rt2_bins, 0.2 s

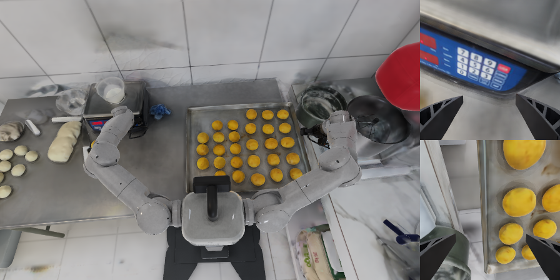R 451 -544 134, 34 14 -93, -1 99 15, 89. L 569 472 85, 39 18 -90, 42 -91 0, 81. Camera -164 -6 1200, 49 1 -87, -3 -100 -2

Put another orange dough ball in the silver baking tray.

0 128 128 128 128 128 128 1 92 197 120 129 131 175 24
